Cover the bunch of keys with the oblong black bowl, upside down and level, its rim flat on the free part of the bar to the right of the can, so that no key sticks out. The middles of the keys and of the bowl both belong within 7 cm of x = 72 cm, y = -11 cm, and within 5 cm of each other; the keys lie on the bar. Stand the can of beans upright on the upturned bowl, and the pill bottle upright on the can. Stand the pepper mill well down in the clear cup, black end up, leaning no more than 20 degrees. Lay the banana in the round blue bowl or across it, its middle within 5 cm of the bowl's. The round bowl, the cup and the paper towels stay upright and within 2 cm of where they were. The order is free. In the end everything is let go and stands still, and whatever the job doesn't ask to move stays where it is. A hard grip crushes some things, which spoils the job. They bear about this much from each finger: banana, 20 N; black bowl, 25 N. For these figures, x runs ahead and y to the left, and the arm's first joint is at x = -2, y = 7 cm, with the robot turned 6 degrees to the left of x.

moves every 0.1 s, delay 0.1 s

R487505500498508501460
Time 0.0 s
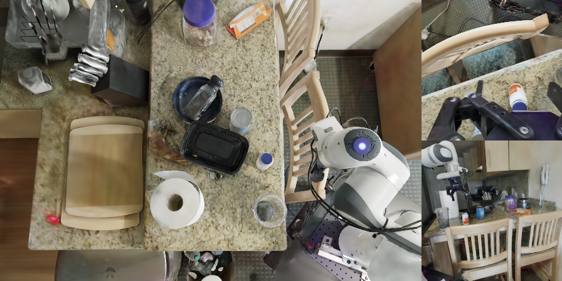C577 R579758297503600509461509408089e667693210

R474510500496515502460
R462514500494522503460
R453516501493525503470
R450516503492526503481
R450515505492527502491
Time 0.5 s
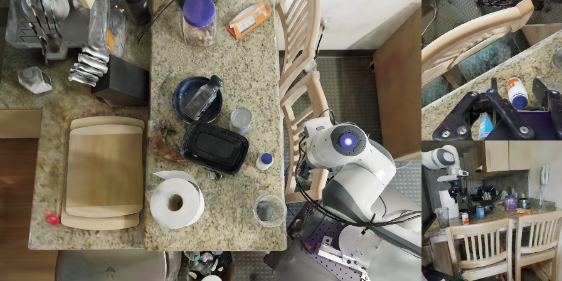C577 R572762295501600504446504416054e662691213

R450514506492528502500
R450514506492528501500
R450514505492528501500
R450514505491527501500
R450514505491527500500
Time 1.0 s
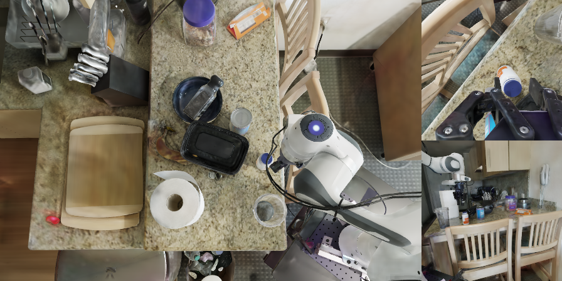C577 R554769295498600493419494441045e647687223

R450514505491527499500
R450514505491528499500
R449514505491528498500
R449515504491527498500
R449515504491527498500
